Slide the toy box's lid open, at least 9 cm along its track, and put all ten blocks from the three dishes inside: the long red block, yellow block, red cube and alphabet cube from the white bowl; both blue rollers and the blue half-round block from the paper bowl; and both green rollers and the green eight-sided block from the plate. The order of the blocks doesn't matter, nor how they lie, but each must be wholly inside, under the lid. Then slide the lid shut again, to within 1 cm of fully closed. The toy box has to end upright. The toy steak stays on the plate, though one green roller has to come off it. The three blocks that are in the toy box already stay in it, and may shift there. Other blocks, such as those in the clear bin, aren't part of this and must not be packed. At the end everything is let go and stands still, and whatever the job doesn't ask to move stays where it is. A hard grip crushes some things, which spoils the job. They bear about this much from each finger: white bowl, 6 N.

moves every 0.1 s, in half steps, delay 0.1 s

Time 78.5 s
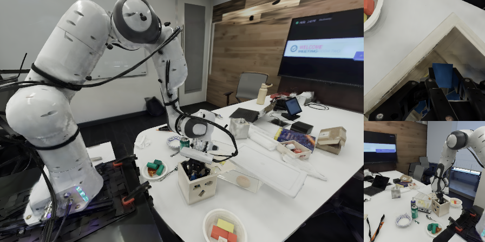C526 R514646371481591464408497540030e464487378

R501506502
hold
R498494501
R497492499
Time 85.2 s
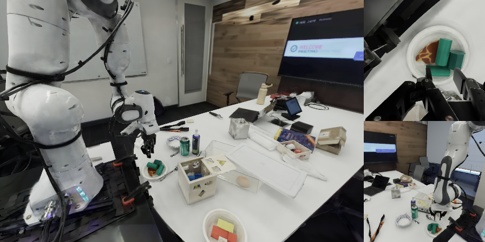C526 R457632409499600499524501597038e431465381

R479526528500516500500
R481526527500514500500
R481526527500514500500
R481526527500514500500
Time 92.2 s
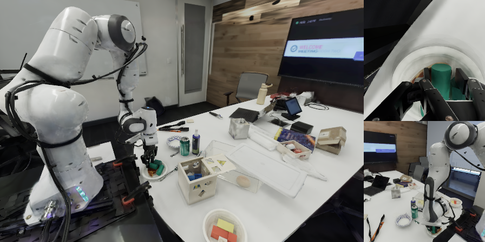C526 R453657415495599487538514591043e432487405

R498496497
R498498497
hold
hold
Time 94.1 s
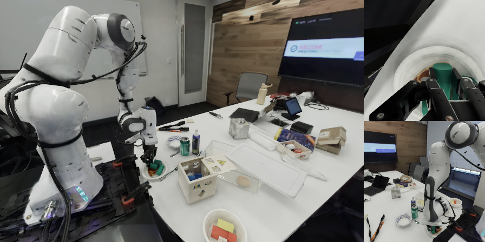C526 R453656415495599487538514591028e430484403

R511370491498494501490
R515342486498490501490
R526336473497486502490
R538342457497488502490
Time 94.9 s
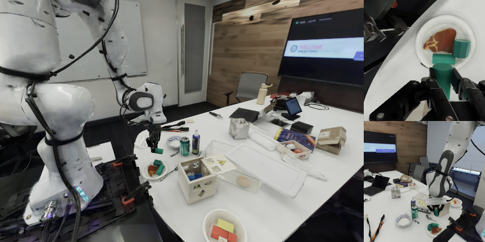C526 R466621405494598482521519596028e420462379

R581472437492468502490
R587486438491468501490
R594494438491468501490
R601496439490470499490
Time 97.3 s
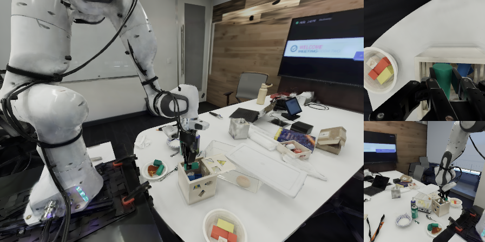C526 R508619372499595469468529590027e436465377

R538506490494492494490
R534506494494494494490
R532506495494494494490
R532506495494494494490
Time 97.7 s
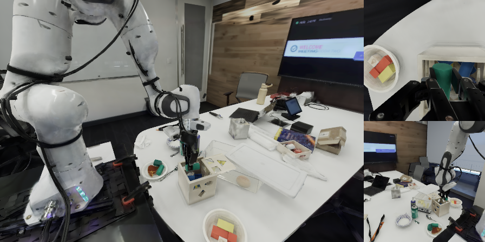C526 R509619371499595469467529590027e437466378

R532506495494494494490
R529506495494496494490
R521506497497498495490
R511504498
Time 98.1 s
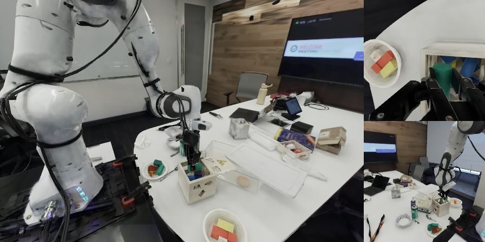C526 R512619370502594467465532588027e438467379

hold
hold
R497496502
R497496502
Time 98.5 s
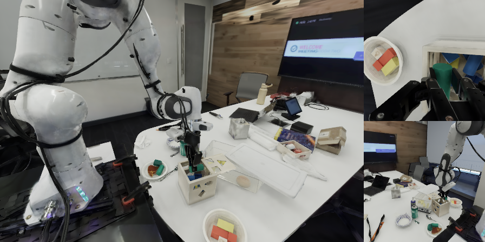C526 R513620370503594466465533588027e439468380

R497496502
R497496502
R497496502
R497496502
R497496502
R497496502
R497496502
R496498500
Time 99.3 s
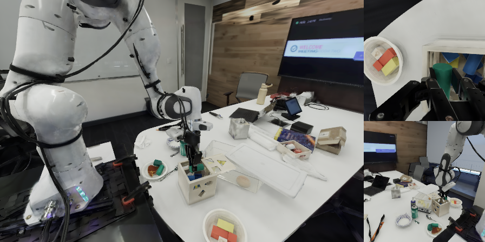C526 R513620370503594466466533588027e439468380

R496498500
R495500499
R496500498
R496500498
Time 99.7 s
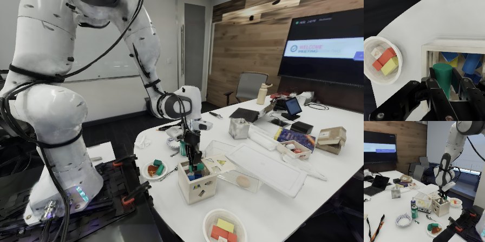C526 R513620370503594467466532588027e439468379

hold
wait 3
R503530501
R503556501
R504562502
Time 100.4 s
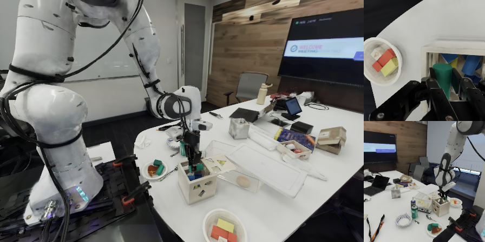C526 R512621371503594467466532588027e439468380

R502576496
R504578495
R507572496
R509564495
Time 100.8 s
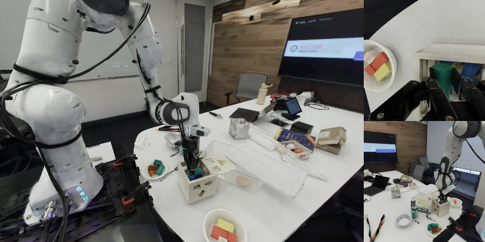C526 R510628370503594467466532588027e443472383

R510556497
R511544498
R511540498
R511538498
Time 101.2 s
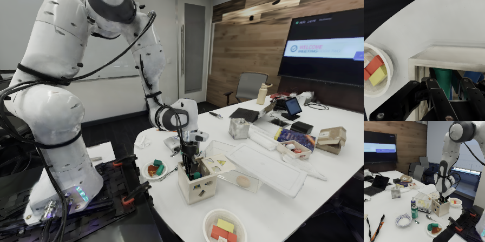C526 R510633370503594466466532588027e446475386

R509538499
R509540499
R508540498
R508542498
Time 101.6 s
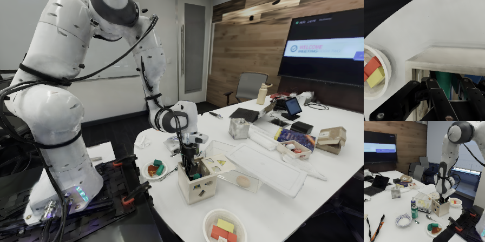C526 R510635370503594467466532588027e447477387

R508536498
R509532499
R509526499
R509524499
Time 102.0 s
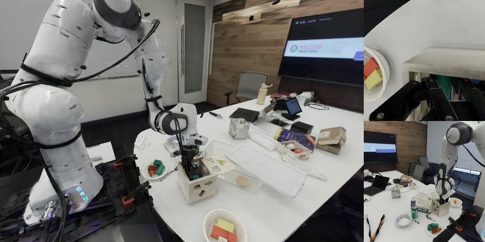C526 R510637370503594466465533588028e448479388

R509522499
R509522499
R510520497
R508516498
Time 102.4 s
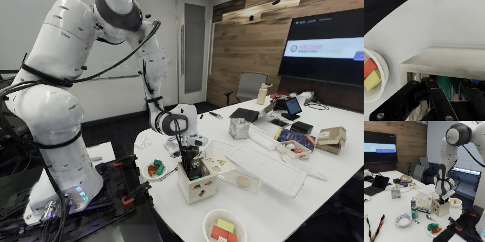C526 R510639370503594467466532589028e449480389

R505510497
hold
hold
R499494503
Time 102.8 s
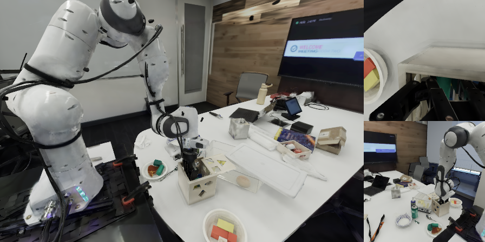C526 R511641369503594466466533588028e450482390

R498494501
R498494501
R497494502
R497494502
R497494502
R497494502
R496494500
R496496500
R495496499
R494498497
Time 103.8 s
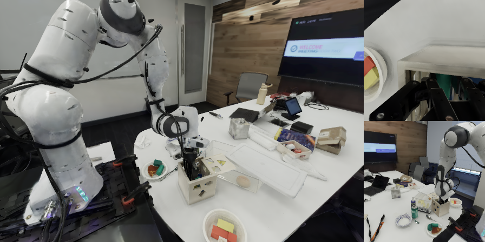C526 R511640370503594467466532588028e450482390

R495498496
R496498498
hold
hold
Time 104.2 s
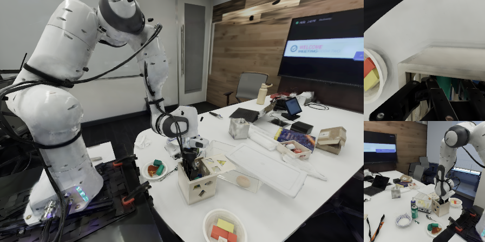C526 R511640370503594467466532588028e450481389

hold
R502500499498500501514
R502500499498500501508
R502500499498500501508
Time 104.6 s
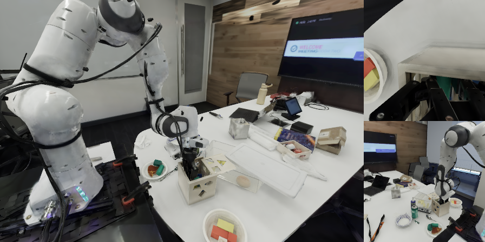C526 R510640370503594467466532588035e450481389

hold
hold
hold
hold
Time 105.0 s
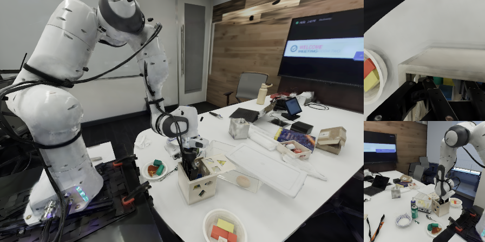C526 R510640370503594467466532588035e450481389

hold
hold
hold
R502456499
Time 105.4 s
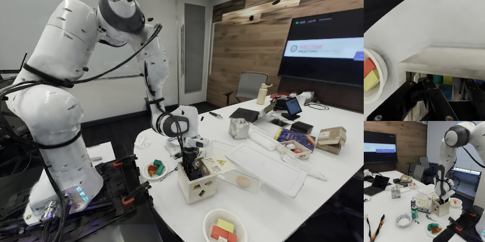C526 R511640370502594467466532588035e448480389

R503412501
R499374505
R489352513
R467374524508492502500
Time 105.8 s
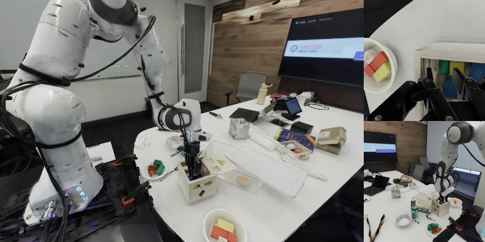C526 R514626369503593464465535587035e443474385

R451404531512486505500
R435444540517476509500
R429470546519468512500
R425486550520460514500
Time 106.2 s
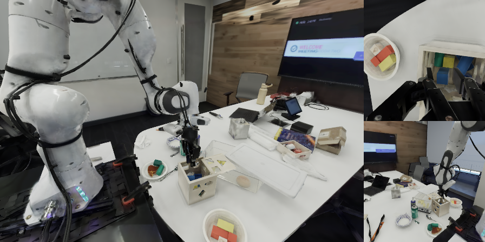C526 R508615374503595469455529585035e434463375

R427492557520456514500
R428496563521452513500
R430498566523452512500
R433502564525452511500
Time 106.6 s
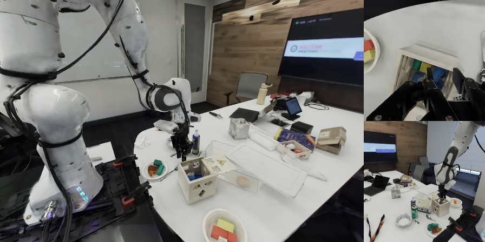C526 R498614382501597477435518573035e431460368

R437506562525454511500
R440512560525456511500
R443516557525456511500
R444528558524458509500
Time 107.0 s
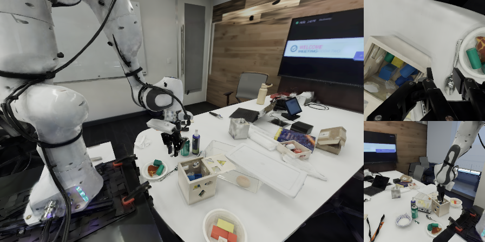C526 R488615391497599486418505557035e429458366

R444538558522460510500
R461532541516472504500
R467546535513474502500
R470560531511476503500
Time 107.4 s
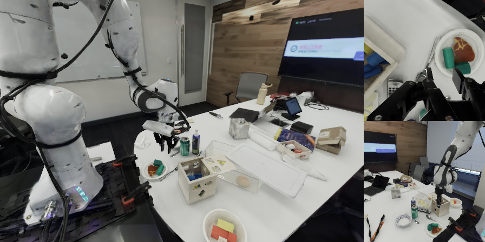C526 R479619399492600495409495541035e430459368

R468570532511476503500
R479564524507482500500
R487562521504484500500
R493556520504486500500
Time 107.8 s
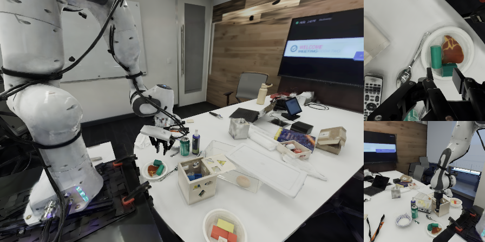C526 R473626404490599499405490530035e433462373

R496552521506488499500
R498548520506490499500
R500544516504494500500
R503538512503496498500
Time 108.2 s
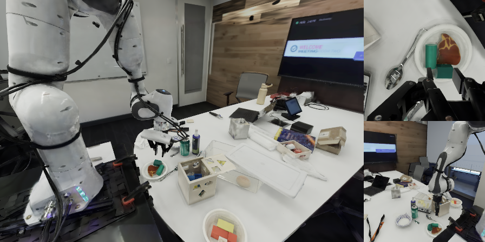C526 R470631406488599500403488523035e437465376

R504534511503496498500
R504532511
R502532511503498498500
R502532511503498498500
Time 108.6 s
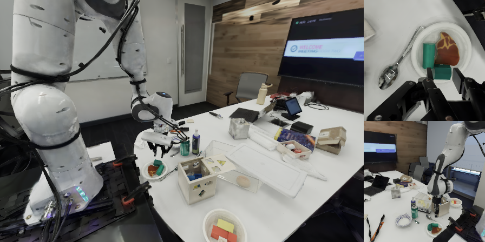C526 R469633408487599501403487519035e440467378

R505526509
R507522505
R509518504
R509516504
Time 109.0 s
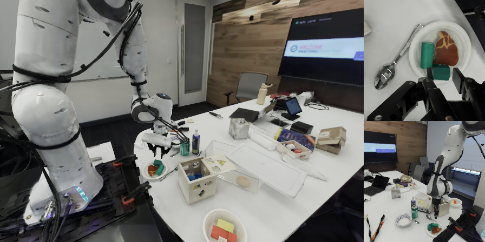C526 R468635409486599501403486518035e441468379

R508514502
R508514502
R507514500
R504510500
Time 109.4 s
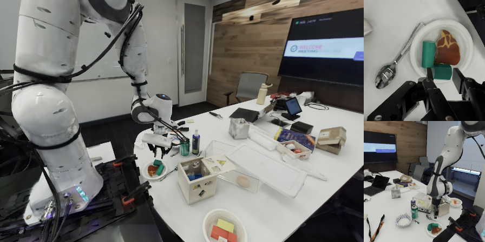C526 R469636409487599502403487518035e442469379

R503506501
hold
hold
hold
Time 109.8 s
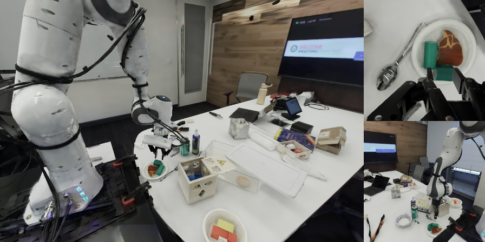C526 R470637409488599502403488519035e444470380

hold
hold
hold
hold
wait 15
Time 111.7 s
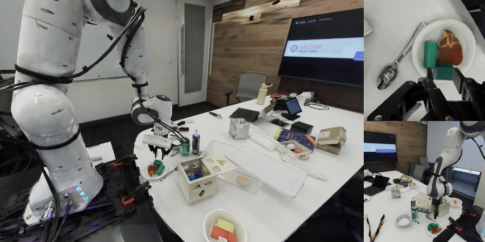C526 R470637409488599502403488519035e444470380

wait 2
R500530500500504500505
R502558499500508500505
R502582499500508500500
R503596498500506500500
R507590500
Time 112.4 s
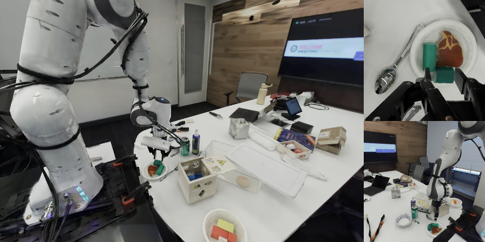C526 R468642408488599502403488521040e447474381

R510578506
R511566507
R510558510
R508552509
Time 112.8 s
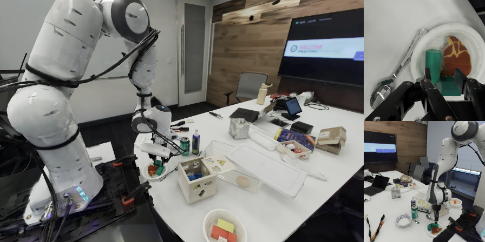C526 R468650407488599502403488522040e454480384

R508542509
R507540508
R507538508
R507538508
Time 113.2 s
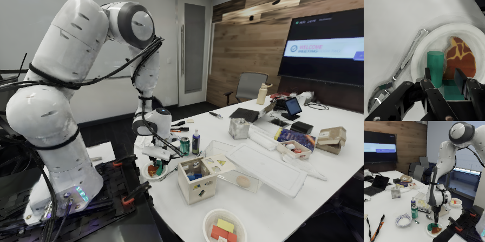C526 R468653407488599502403488522040e457484385

R507540508
R506540506
R506540506
R506536506
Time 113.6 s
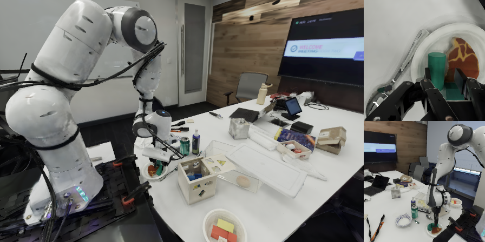C526 R468655407488599502403488522040e459486385

R507530508
R507526508
R507522508
R507520508
